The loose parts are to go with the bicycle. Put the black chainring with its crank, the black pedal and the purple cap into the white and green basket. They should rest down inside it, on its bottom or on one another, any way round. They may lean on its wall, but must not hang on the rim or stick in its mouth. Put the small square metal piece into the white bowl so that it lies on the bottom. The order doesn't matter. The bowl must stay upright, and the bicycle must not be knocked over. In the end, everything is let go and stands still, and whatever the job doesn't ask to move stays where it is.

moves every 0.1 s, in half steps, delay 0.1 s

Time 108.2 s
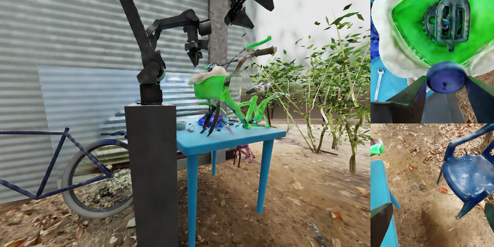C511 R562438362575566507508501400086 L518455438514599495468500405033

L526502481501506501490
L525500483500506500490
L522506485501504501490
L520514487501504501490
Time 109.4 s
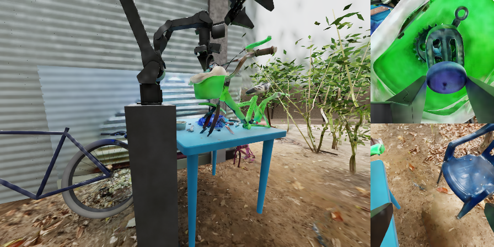C511 R562438362575566507508501400086 L530463430507600497459500409033

L509528495503502506490
L507528496
L507526496501500504490
L504518499
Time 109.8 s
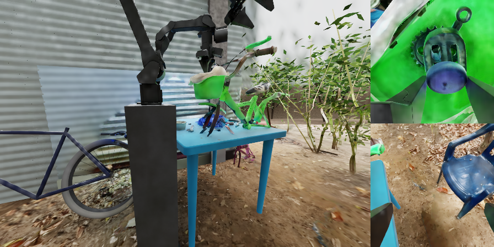C511 R562438362575566507508501400086 L532468429504600499458501409033

L503516500503500503490
L501516499
L501518499
L501518499501500501490
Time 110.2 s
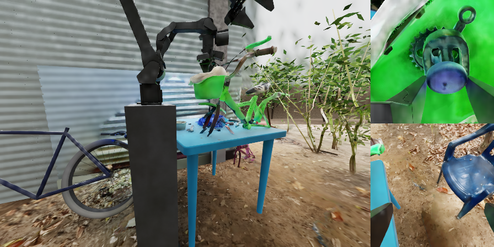C511 R562438362575566507508501400086 L532472429502600500458501409033

L503514500
L503512500500500503490
L503512500
L501510499
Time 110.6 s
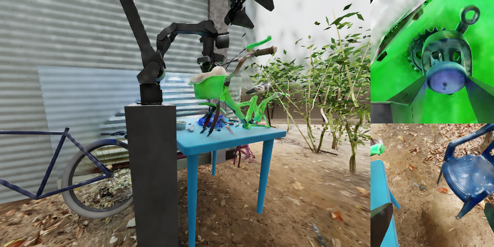C511 R562438362575566507508501400086 L532475429501600500458501409033

L499510499
L501508499501502501490
L501506499
L503508500
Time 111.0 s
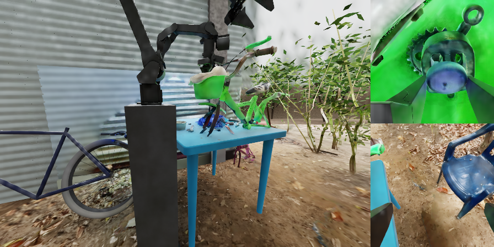C511 R562438362575566507508501400086 L532476429500600500458500409033

L501510499
L501510499
L500510500501500501490
L501510501
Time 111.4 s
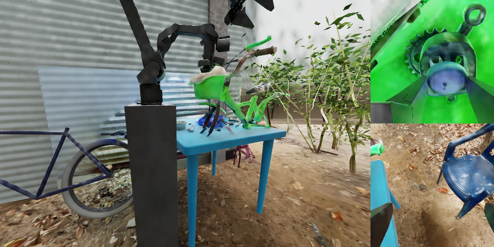C511 R562438362575566507508501400086 L532478429500600500457500409033

L503508500
L500508500
L500506500
hold
